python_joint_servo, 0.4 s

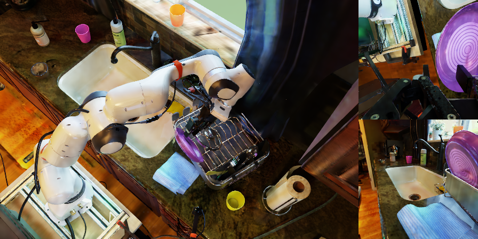R joints -23 33 -6 -63 -4 58 76, 462 -272 289, -60 19 -78, 74 -24 -63, 43. Camera 45 -585 1409, 34 31 -89, 68 -74 1
arm.servo_j([-0.401, 0.576, -0.110, -1.100, -0.074, 1.013, 1.328])
arm.gripper.move(0.043)

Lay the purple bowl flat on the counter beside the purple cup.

arm.servo_j([-0.392, 0.501, -0.104, -1.267, -0.093, 1.104, 1.318])
arm.gripper.move(0.044)
